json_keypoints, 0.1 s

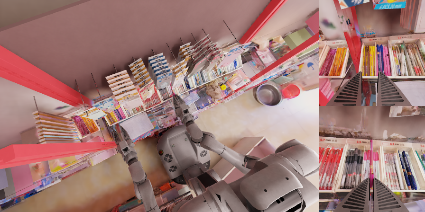R 487 -26 315, 90 -7 -42, -4 -100 8, 8. L 429 426 348, 90 14 -41, 10 -99 -12, 39. Camera 251 209 1310, 21 -10 -97, -41 -91 0
{"right": {"points": [378.5, -17.5, 365.4, 487.5, -12.5, 313.7, 486.3, -40.1, 315.9]}, "left": {"points": [320.7, 408.9, 397.5, 431.6, 396.5, 344.4, 425.7, 455.0, 351.4]}}

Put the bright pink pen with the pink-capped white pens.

{"right": {"points": [381.0, -17.9, 368.6, 490.3, -17.0, 318.0, 489.3, -36.9, 319.6]}, "left": {"points": [320.6, 408.9, 397.3, 431.6, 396.1, 344.2, 425.6, 455.3, 351.4]}}
